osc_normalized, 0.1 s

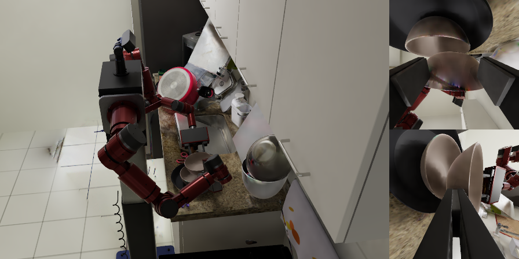R 355 -211 270, -17 81 -56, -11 55 83, 0. L 342 -46 256, 3 -88 -48, 100 0 6, 62. Camera 109 -1553 1459, 12 82 -56, 99 -14 0

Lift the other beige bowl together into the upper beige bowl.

[-0.003, 0.000, -0.023, -0.018, 0.025, 0.006, 1.00, -0.022, -0.001, -0.030, 0.006, 0.032, 0.034, -0.53]
